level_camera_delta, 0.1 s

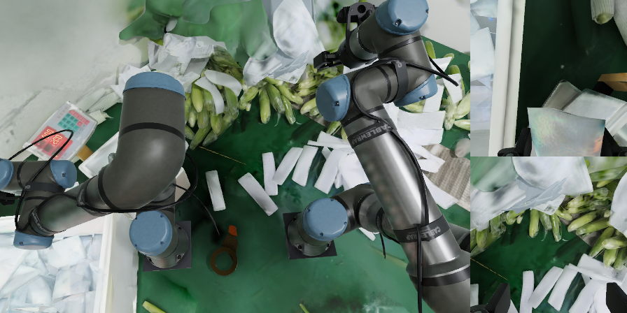R 273 591 593, -5 87 49, 100 0 9, 88. L -612 902 333, -12 97 20, -20 -22 95, 63. Camera 1270, -1 89 46, 100 1 0

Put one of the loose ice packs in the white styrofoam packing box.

R500500500500500500501 L540507578497554495460
